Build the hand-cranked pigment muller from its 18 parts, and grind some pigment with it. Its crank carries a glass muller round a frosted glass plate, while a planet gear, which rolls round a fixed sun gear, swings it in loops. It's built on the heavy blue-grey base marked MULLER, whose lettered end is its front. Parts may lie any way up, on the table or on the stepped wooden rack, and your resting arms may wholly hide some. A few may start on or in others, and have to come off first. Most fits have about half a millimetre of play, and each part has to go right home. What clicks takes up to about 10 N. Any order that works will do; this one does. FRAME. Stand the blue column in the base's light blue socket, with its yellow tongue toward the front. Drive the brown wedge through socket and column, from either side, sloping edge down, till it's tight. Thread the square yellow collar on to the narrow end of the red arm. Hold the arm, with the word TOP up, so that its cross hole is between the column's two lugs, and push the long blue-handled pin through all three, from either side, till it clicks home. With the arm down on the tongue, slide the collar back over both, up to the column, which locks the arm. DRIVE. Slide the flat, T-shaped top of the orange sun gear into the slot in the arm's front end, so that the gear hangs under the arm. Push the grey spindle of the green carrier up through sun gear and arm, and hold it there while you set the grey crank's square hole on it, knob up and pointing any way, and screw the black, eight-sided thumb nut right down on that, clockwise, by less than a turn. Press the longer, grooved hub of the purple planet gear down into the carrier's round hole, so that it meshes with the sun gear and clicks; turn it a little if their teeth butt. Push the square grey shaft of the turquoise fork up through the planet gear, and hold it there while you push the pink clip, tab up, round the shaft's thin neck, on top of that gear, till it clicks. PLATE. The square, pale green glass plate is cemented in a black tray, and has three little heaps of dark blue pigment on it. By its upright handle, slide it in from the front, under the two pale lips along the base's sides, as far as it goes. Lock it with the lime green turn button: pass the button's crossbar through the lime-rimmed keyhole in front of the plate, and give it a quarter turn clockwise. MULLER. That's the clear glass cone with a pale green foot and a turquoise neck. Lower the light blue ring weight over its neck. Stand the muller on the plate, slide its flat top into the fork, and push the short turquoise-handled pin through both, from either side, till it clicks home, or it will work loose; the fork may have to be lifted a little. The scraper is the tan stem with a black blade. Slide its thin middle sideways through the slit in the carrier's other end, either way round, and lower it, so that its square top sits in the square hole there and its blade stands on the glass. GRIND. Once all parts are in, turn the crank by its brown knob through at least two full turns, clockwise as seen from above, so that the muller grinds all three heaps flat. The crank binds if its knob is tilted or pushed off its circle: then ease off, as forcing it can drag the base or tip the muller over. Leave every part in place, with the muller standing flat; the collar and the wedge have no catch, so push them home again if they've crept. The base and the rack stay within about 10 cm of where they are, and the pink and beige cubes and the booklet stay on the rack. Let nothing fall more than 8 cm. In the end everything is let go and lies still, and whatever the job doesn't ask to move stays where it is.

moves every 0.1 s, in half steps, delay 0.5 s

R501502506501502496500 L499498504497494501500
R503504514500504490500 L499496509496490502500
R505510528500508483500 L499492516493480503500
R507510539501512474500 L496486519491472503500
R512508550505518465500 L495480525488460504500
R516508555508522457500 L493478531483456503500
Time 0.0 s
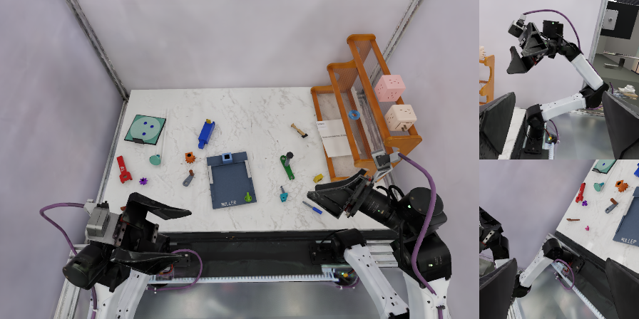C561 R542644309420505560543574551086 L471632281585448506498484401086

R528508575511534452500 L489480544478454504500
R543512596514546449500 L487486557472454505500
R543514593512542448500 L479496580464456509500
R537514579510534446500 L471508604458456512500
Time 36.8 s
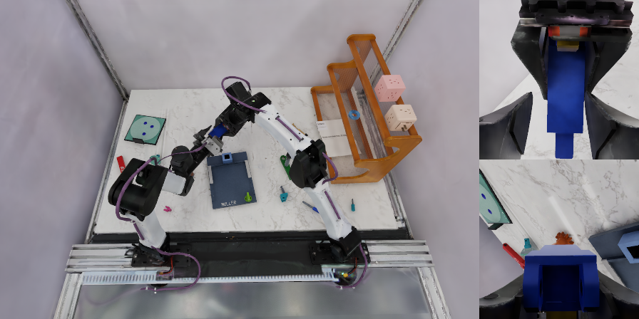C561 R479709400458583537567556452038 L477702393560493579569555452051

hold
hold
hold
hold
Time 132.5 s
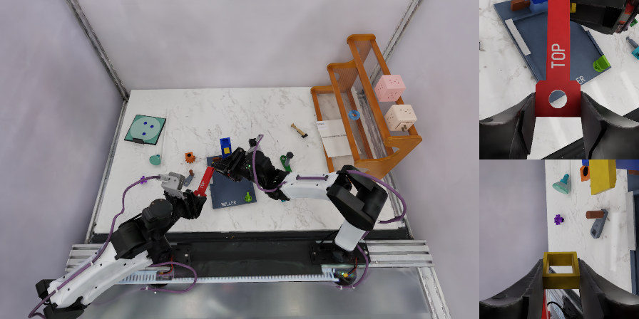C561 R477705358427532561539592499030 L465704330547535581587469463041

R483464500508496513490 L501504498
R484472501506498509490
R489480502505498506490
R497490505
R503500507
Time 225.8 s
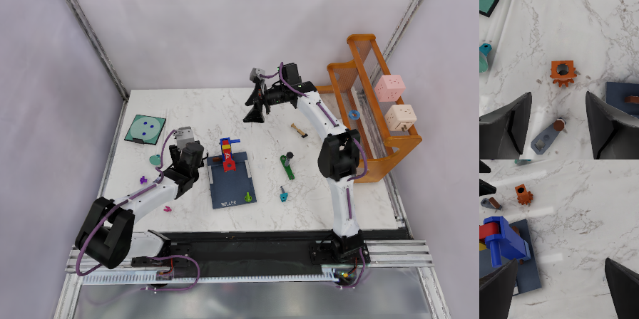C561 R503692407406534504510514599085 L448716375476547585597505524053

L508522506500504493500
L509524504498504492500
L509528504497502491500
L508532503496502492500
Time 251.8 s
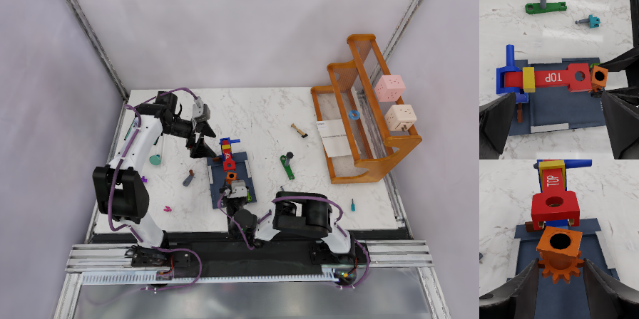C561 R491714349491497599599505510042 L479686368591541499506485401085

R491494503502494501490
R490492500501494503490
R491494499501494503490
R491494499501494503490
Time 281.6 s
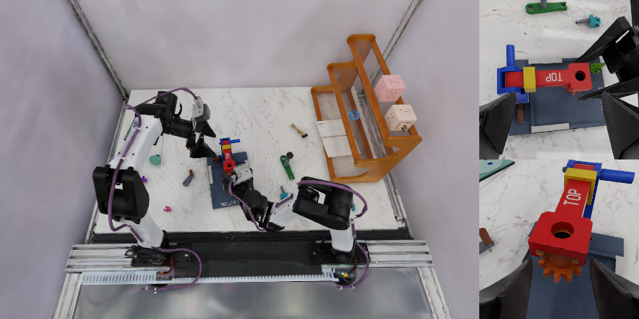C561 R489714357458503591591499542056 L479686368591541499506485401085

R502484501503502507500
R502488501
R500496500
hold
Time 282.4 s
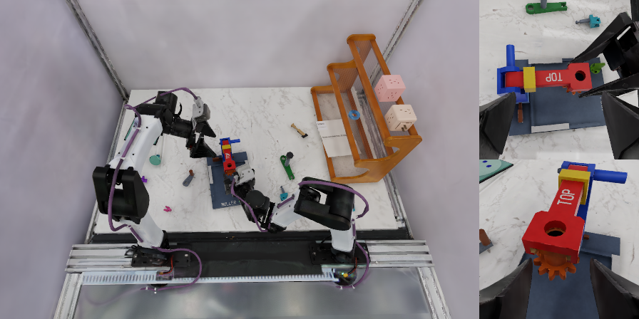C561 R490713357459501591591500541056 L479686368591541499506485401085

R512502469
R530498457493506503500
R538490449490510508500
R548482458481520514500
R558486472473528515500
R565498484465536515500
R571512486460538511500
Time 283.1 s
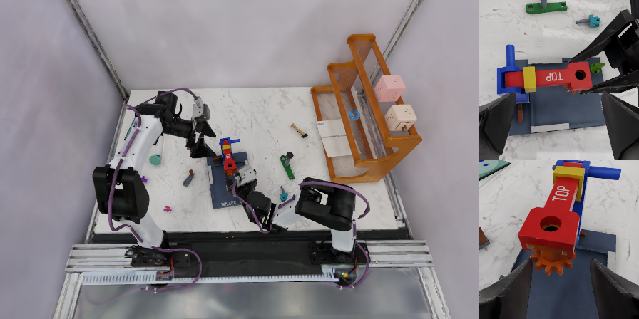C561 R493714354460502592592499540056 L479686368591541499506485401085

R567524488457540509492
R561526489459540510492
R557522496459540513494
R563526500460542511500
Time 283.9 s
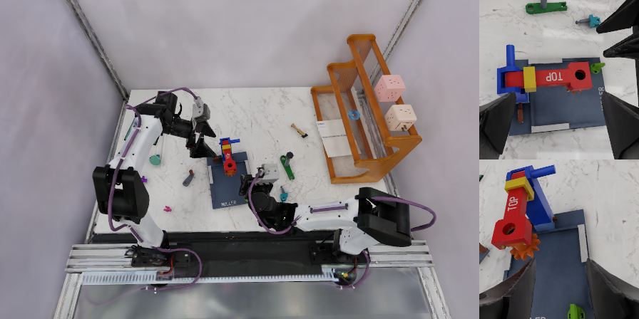C561 R507704348483520597595528511048 L479686368591541499506485401085

R559518507460540519500
R558520504460540519500
R555520502459540520500
R552520502459540520500
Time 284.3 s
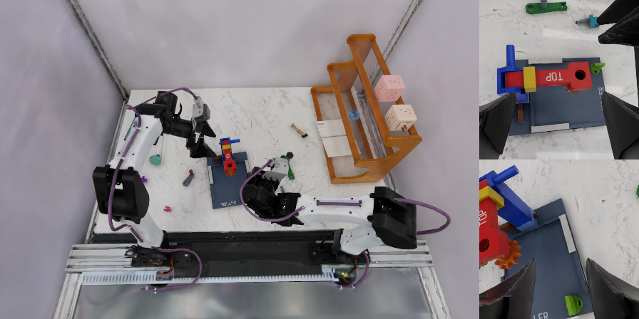C561 R515705350499535593592537487048 L479686368591541499506485401085

R549520503457540519500
R548522501457538519500
R547522499456538518500
R547522499456538518500
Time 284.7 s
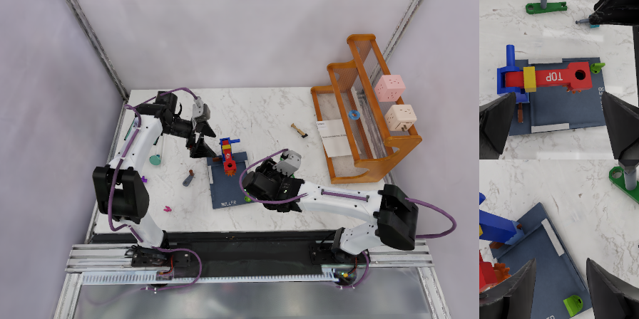C561 R522704353510550586581546464048 L479686368591541499506485401085

R546520498456538518500
R544520496455538520500
R542520495456538521500
R541518494456536521500
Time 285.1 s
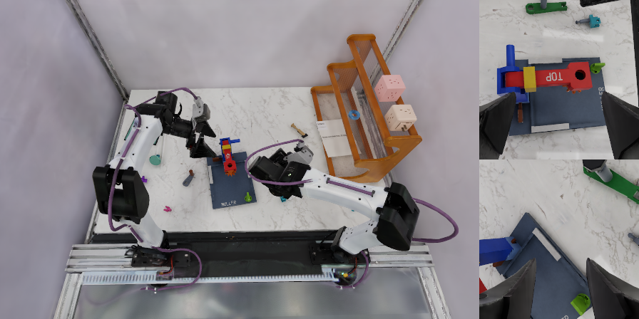C561 R529704356517565574566549442048 L479686368591541499506485401086

R541516494455536522500
R539514493454536521500
R538514495452538523500
R533516494452536523500
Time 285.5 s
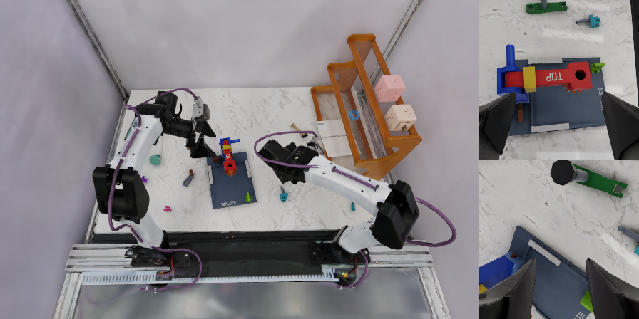C561 R535705359520578559547545424048 L479686368591541499506485401086

R532520496452536523500
R530520499452536523500
R524522507453536526500
R522524513453536526500
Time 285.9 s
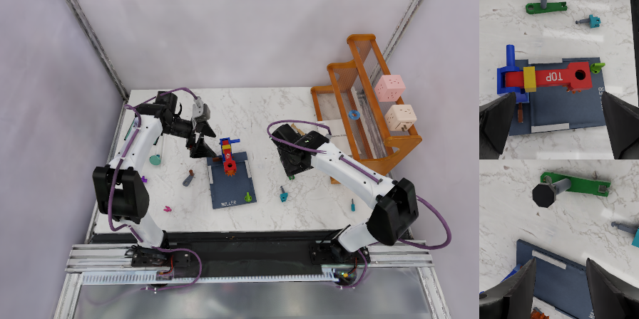C561 R542705362518589543526538411048 L479686368591541499506485401086

R512522501462526520500
R504522501467520516500
R497520498470516511500
R497518505473516511500
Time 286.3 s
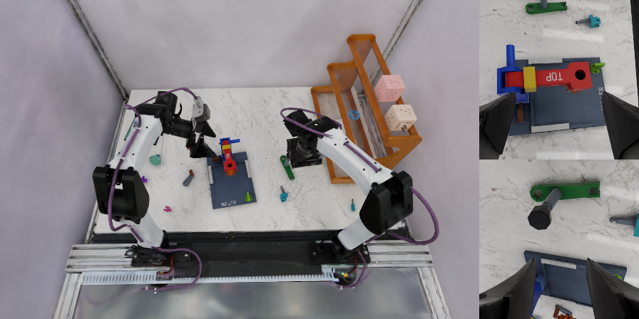C561 R547706366512596525506525403048 L479686368591541499506485401086

R502520508475516507500
R505518496477514506500
R503516495481512504500
R501514496481510504500
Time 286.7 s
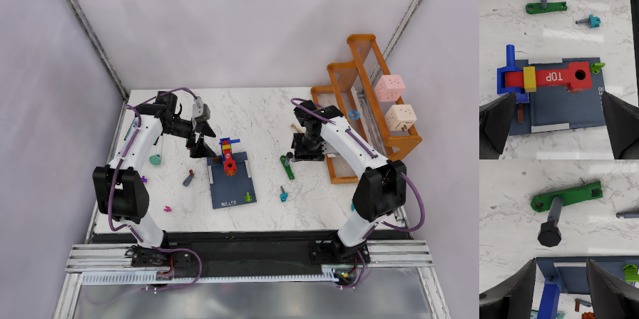C561 R549708370504599514494514401048 L479686368591541499506485401086

R501516498481510504500
R503518502479510502500
R504518498479510502500
R503514492482510502500
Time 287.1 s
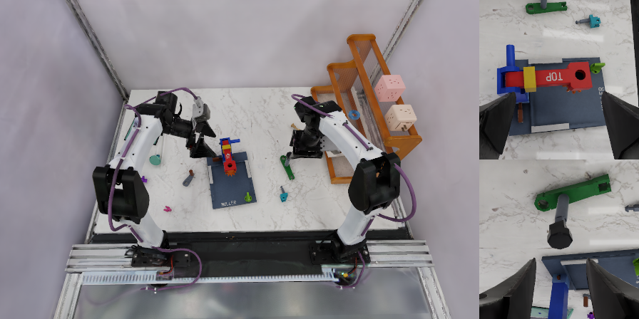C561 R549710374501599510489510401048 L479686368591541499506485401086

R503510485483508500500
R503508482483508500500
R505508482484506499500
R504508483484506499500
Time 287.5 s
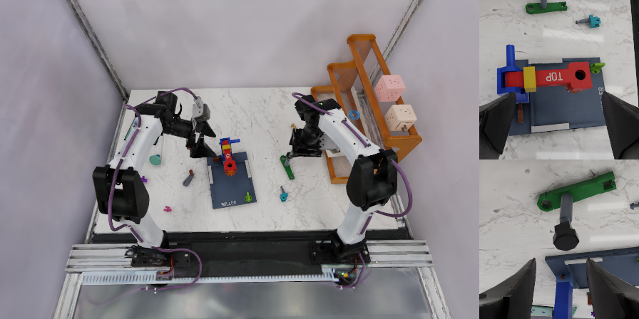C561 R548711376499600508487508401048 L479686368591541499506485401086

R504508483486506500500
R506508485488504499500
R504504488491502499500
R503502492
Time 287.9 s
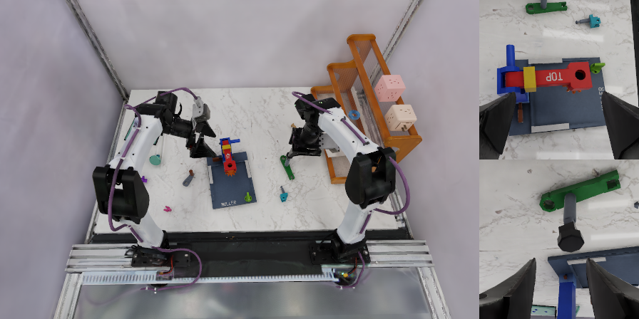C561 R548712376499600507486507401048 L479686368591541499506485401086

hold
hold
hold
hold
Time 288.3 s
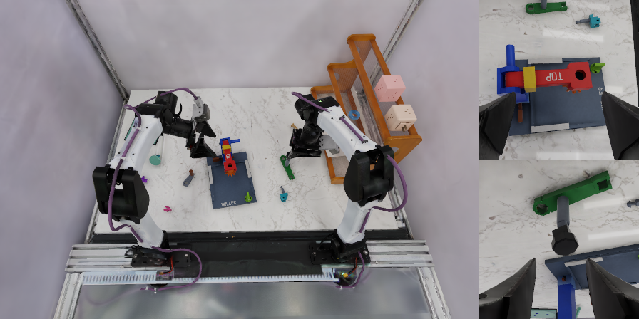C561 R549713375499600501484501401048 L479686368591541499506485401086

R498510503
R496518502
R496524502
R496526499
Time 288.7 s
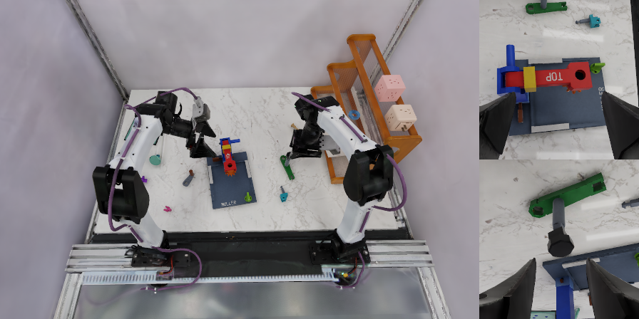C561 R549713374499600500483500401048 L479686368591541499506485401086

R497530498
R497532498
R498534499
R498536499
R498530499
R498522499
R498516499
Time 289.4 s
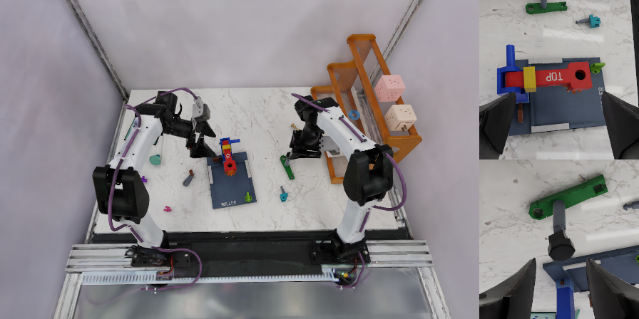C561 R549715374499600500483500401048 L479686368591541499506485401086

R498516496
R498516496
R498516496
R499512497
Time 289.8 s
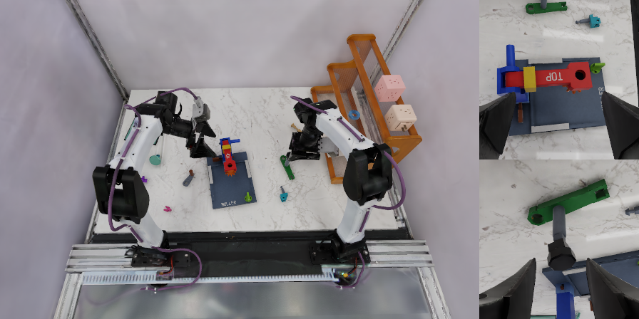C561 R549717375499600500483500401048 L479686368591541499506485401086

R500508500
hold
hold
hold
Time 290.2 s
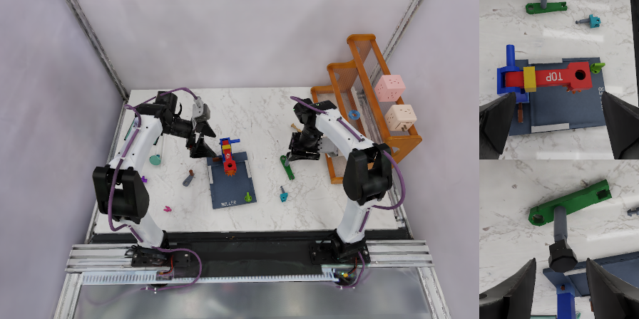C561 R549718374499600500483500401048 L479686368591541499506485401086

hold
R501500498501500498460
R501500498501500498460
R501498498501500498464
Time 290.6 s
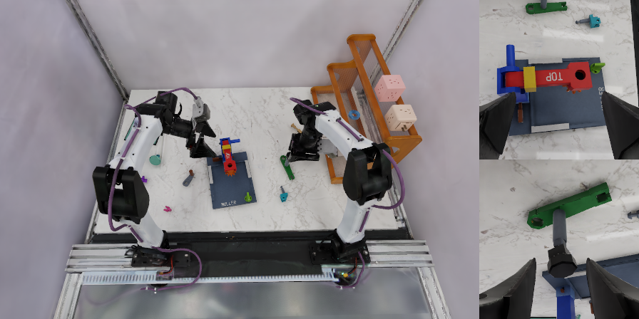C561 R549719375499600500483500401048 L479686368591541499506485401086

R501498498501500498473
R501498498501500498473
R501498498501500498473
hold
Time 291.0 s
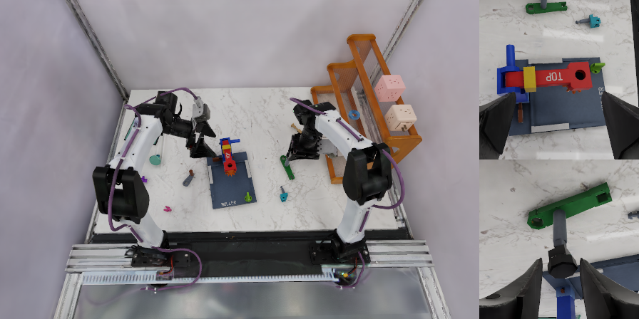C561 R549719375499600500483500401027 L479686368591541499506485401086

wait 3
R501496498
R501492498
R502492501500492500490
R501490503500484500490
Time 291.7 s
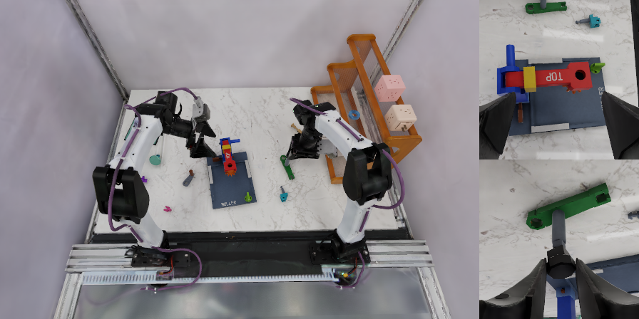C561 R549719375499600500483500401027 L479686368591541499506485401086

R499490504500470500490
R501490506500458500490
R500490507500450500490
R499490509501446503490
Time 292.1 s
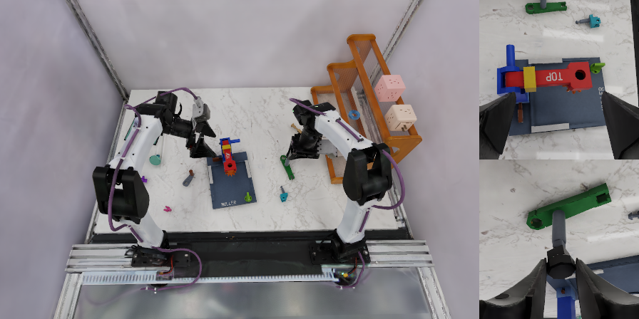C561 R549719375500600500483500401028 L479686368591541499506485401086

R499492509501444503490
R499494509501442503490
R498496510499444502490
R499500509499446502490
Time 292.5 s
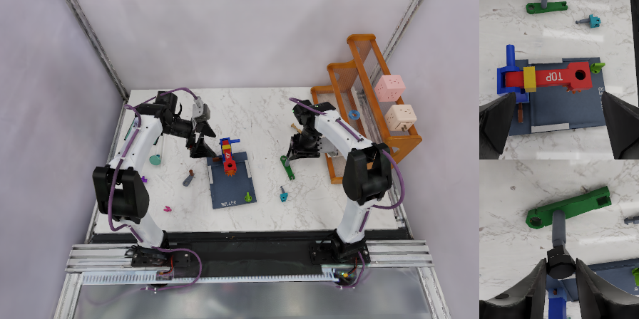C561 R549719374501600501496501400028 L479686368591541499506485401086

R500500510499446502490
R502500508499446502490
R500498510499442502490
R500498510497440501490
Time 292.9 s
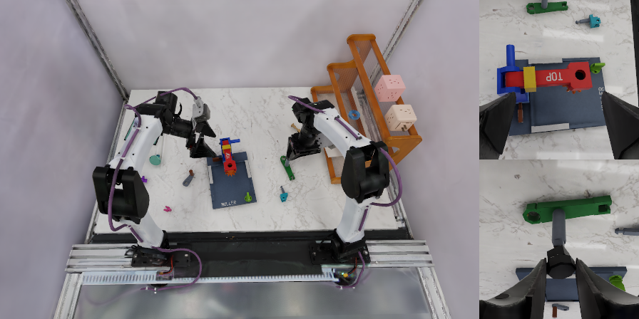C561 R548719375501600501520501402028 L479686368591541499506485401086

R500498507497438501490
R500498507497436501490
R498498506497436501490
R497498505497436501490
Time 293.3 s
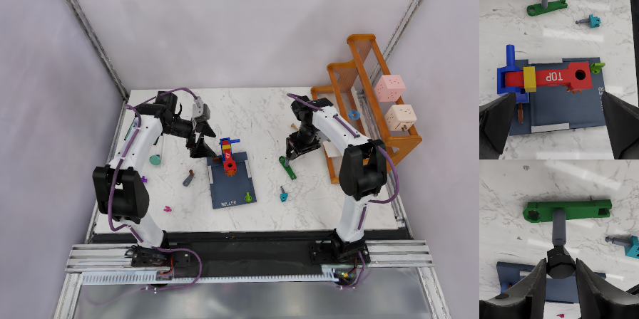C561 R548719375500600502541502409028 L479686368591541499506485401086

R497498505497436501490
R497498505497436501490
R498498503497434501490
R498498503497434501490
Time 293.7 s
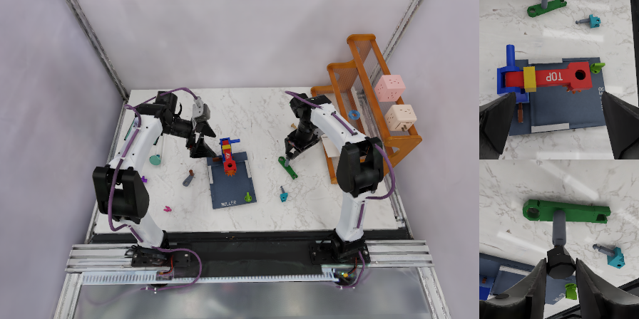C561 R548719376500600502563501422028 L479686368591541499506485401086

R498498503497434501490
R496498502497434501490
R498498503497436501490
R497498501496436499490
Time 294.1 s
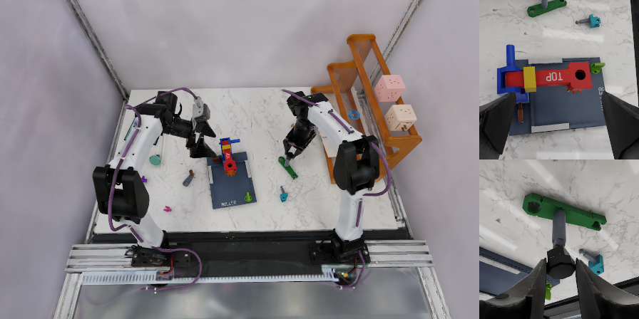C561 R547719376500600502581501442028 L479686368591541499506485401086

R498498503496436499490
R498498503497436501490
R498498503497436501490
R498498503497436501490
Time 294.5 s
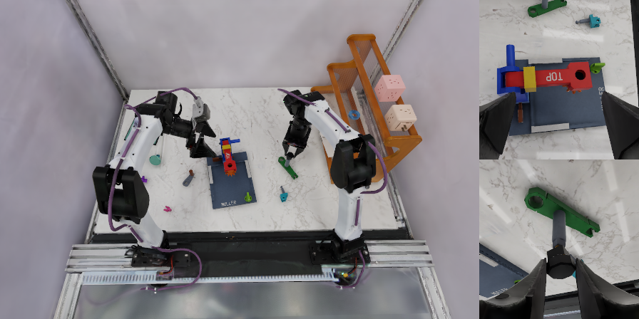C561 R547719376500600502594501466028 L479686368591541499506485401086

R497498505497436501490
R495498507496436502490
R495498507496436502490
R495498507496436502490
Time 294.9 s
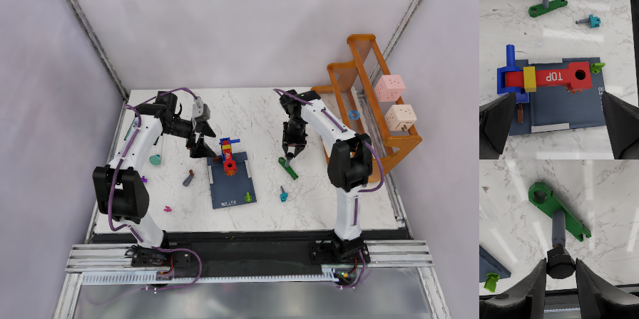C561 R546719376500600502600500492028 L479686368591541499506485401086

R495498507498436503490
R495498507498436503490
R494498508498436503490
R494496508498436503490
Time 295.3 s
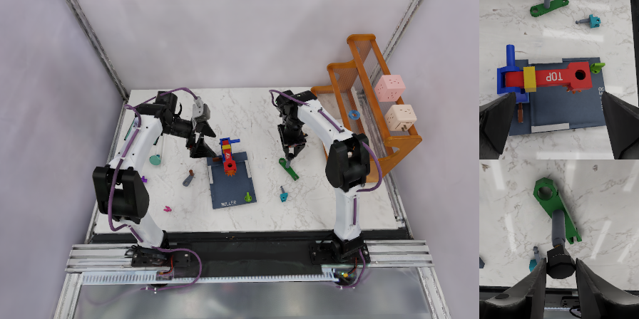C561 R546719375501600501598499519028 L479686368591541499506485401086

R493496507498436503490
R492498509499436504490
R493498507499436504490
R493498507499436504490
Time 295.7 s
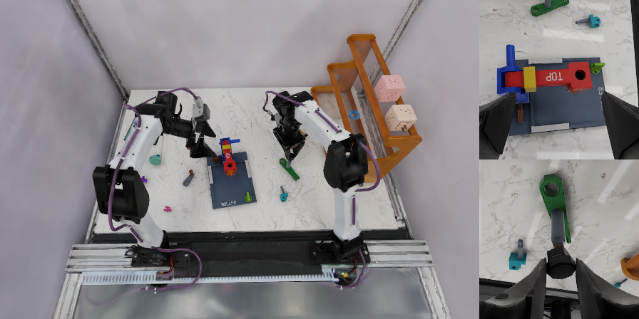C561 R546718374501600500590499544028 L479686368591541499506485401086

R494498505499436504490
R494496505499436504490
R495496504499436504490
R497496505499436504490
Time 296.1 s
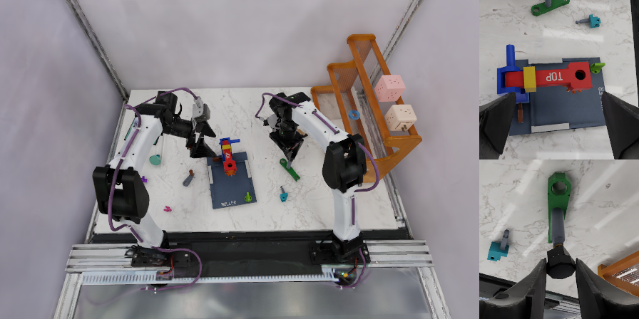C561 R546718374502600499574499567028 L479686368591541499506485401086

R497496505501436506490
R497496505501436506490
R497496505501438506490
R495496504499438504490
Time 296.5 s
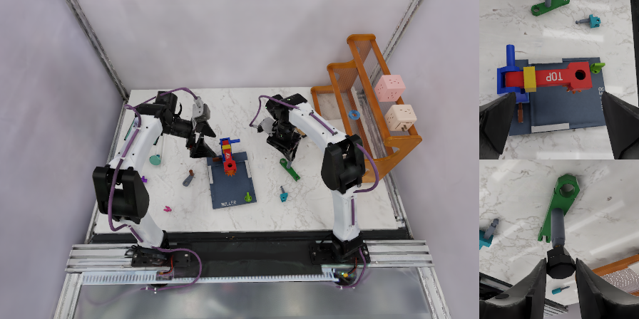C561 R545719374502600499554500584028 L479686368591541499506485401086

R495496504499438504490
R493496503499436504490
R492496502498436506490
R492496502498436506490
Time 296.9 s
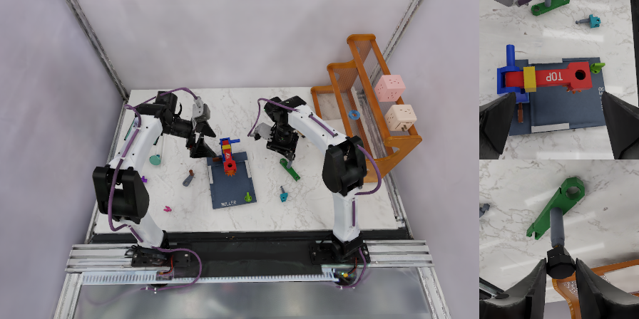C561 R546718373502600499529500596028 L479686368591541499506485401086

R492496502498436506490
R490496500497436508490
R490496500497436508490
R488496499497436508490
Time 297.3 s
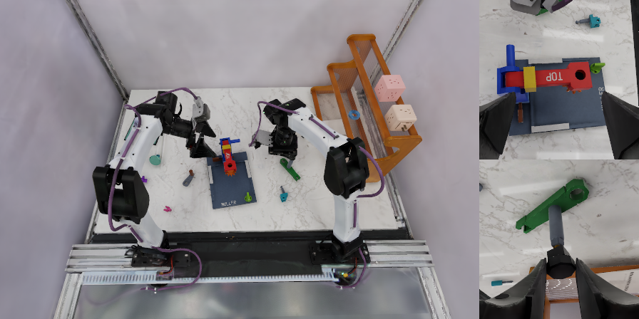C561 R547718373504600500503500600028 L479686368591541499506485401086

R486496500497436508490
R484494501499436509490
R484494501499436509490
R484492501499436509490
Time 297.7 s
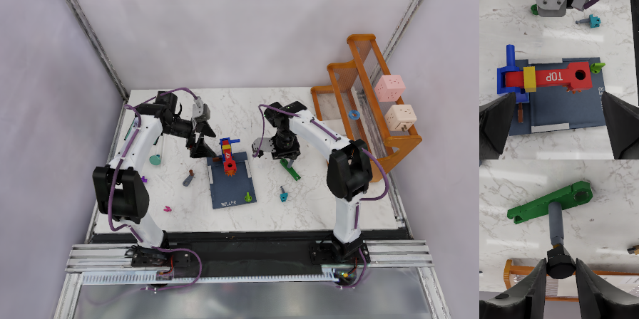C561 R548718373505600500476501597028 L479686368591541499506485401086

R483492503498436510490
R483492503498436510490
R483492503498444510490
R483492503499452512490
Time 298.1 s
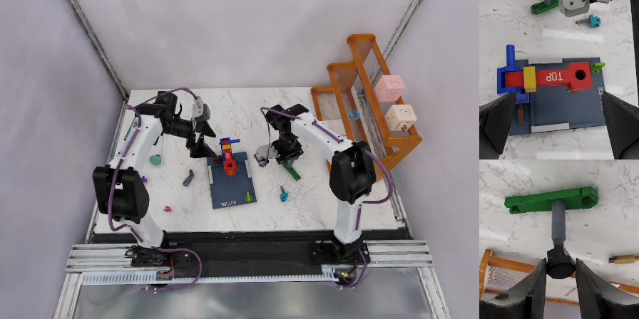C561 R549719372506600500451503587028 L479686368591541499506485401086

R485492504499468512490
R484492506499478512490
R484492506499486512490
R485492507501490513490
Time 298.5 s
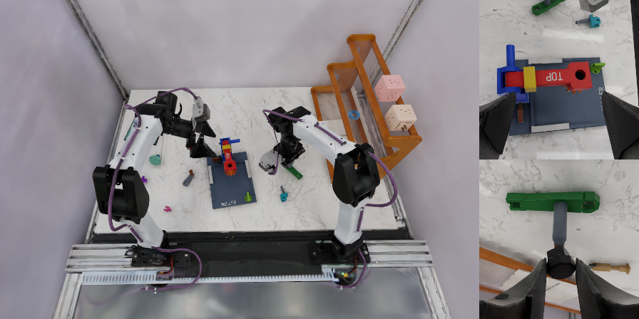C561 R549718372506600500430505571028 L479686368591541499506485401086

R487492505501494513490
R487492505501494513490
R485492504500496510490
R491492503502498508490
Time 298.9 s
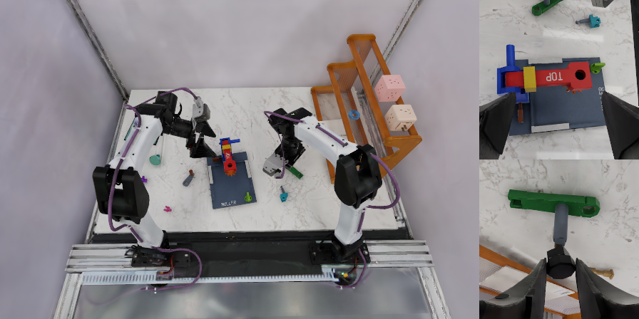C561 R548719372506600499422505563028 L479686368591541499506485401086

R495492504
R498492503
R501494503
R502496501
